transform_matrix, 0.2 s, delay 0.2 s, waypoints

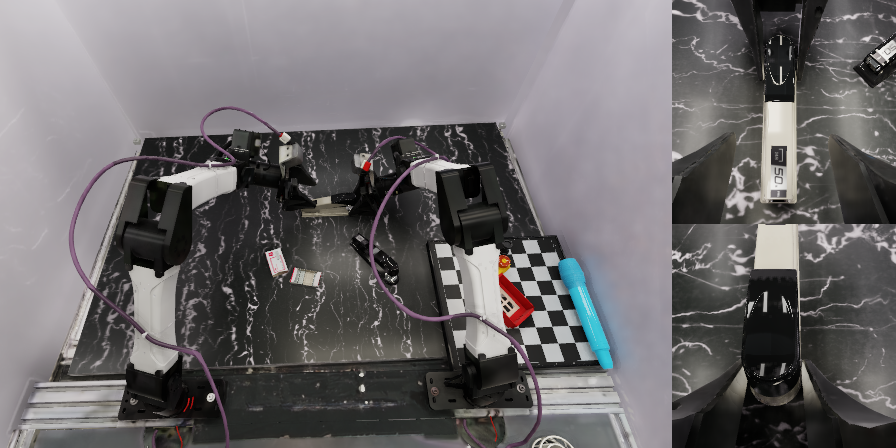R 460 -75 19, -2 92 -38, 100 1 -2, 36. L 457 24 87, 2 -95 -31, -100 -3 2, 66. Camera -129 -37 835, 55 0 -84, -3 -100 -2
right matrix: 0.019 1.000 -0.016 0.460 0.383 0.008 0.924 -0.075 0.923 -0.023 -0.383 0.019; gripper: 0.036
left matrix: 0.031 -0.999 0.018 0.457 -0.314 -0.027 -0.949 0.024 0.949 0.024 -0.315 0.087; gripper: 0.066

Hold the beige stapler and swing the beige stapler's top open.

right matrix: 0.020 1.000 -0.019 0.460 0.382 0.009 0.924 -0.076 0.924 -0.026 -0.382 0.019; gripper: 0.000
left matrix: 0.030 -0.999 0.019 0.456 -0.316 -0.027 -0.948 -0.006 0.948 0.022 -0.316 0.077
